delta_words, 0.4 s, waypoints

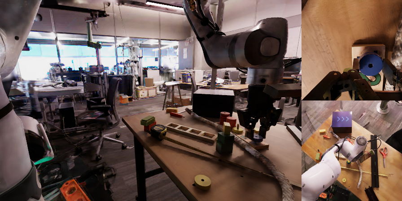R 343 228 458, 0 100 0, -99 0 -13, 35. Camera 265, -1 22 98, 100 3 0

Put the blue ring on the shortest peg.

R right 6 up 10 away 1 tipleft 1 open 30
